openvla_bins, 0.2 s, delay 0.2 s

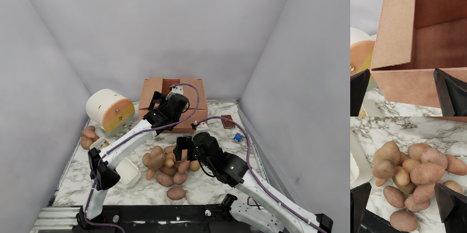R 43 142 649, -44 -23 86, 89 -6 44, 92. L -73 -58 739, -24 -55 80, 88 23 42, 92. Camera 851, 0 -62 -78

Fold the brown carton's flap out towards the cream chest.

131 122 125 128 136 128 255 123 120 141 125 128 126 253
